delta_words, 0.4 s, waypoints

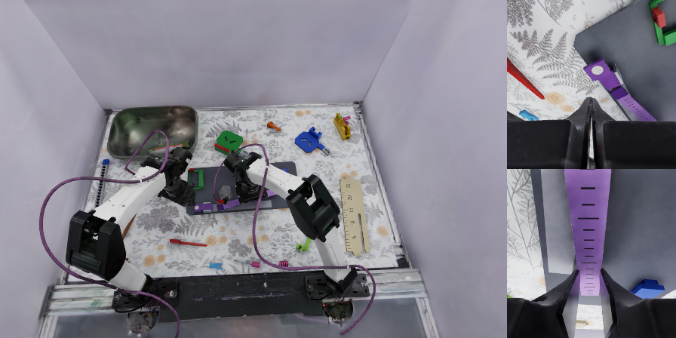R 33 938 405, 4 100 2, -28 -1 96, 23. L -208 874 347, -3 100 6, 41 -4 91, 0. Camera 966, 1 88 48, 100 -1 0

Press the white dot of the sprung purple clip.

R close 23 L right 1 down 22 away 5 tipnear 3 ccw 10 tipright 2
